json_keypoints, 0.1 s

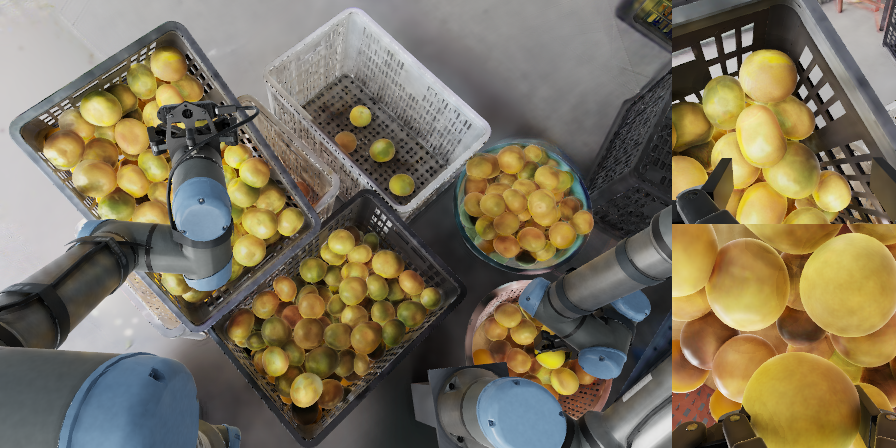R 81 -613 126, -29 14 -95, -32 -95 -4, 63. L 562 176 553, 82 16 -55, 13 -99 -10, 88. Camera 93 5 1332, 30 -9 -95, -10 -99 6
{"right": {"points": [115.9, -629.4, 239.6, 94.5, -573.6, 127.6, 68.2, -652.0, 124.1]}, "left": {"points": [463.6, 156.6, 618.8, 569.1, 123.3, 547.7, 555.0, 229.5, 558.5]}}

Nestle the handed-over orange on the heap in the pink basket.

{"right": {"points": [115.9, -629.4, 239.6, 88.2, -592.5, 126.7, 74.5, -633.1, 125.0]}, "left": {"points": [490.9, 218.6, 615.7, 594.0, 214.0, 534.2, 565.4, 313.5, 563.4]}}
